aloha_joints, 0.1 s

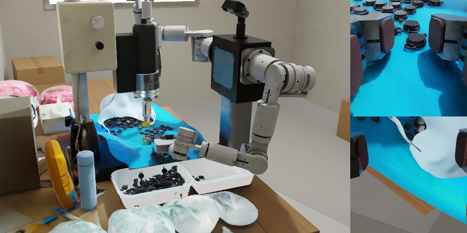R joints -4 50 62 -99 99 148 18, 341 -423 291, 1 3 -100, 67 -74 -1, 101. L joints -97 -93 116 -97 -73 79 72, 347 -111 23, -18 -96 -23, -98 19 -4, 49. Camera 945 1676 831, -32 -88 -34, -94 34 0
[-1.687, -1.630, 2.017, -1.698, -1.273, 1.386, 1.261, 0.48, -0.069, 0.868, 1.085, -1.720, 1.733, 2.577, 0.311, 1.00]

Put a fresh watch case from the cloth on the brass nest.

[-1.680, -1.636, 2.028, -1.704, -1.262, 1.381, 1.255, 0.44, -0.069, 0.868, 1.085, -1.720, 1.733, 2.577, 0.311, 1.00]
